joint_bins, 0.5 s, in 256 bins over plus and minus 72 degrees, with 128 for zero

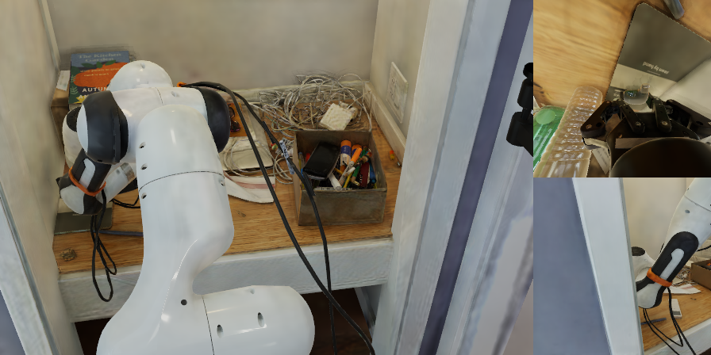R joints 10 55 12 -90 -38 171 26, 725 320 24, 43 20 -88, -43 90 0, 50. Camera -445 -40 961, 78 -5 -62, -7 -100 0

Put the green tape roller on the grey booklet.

127 128 129 128 129 127 127 194
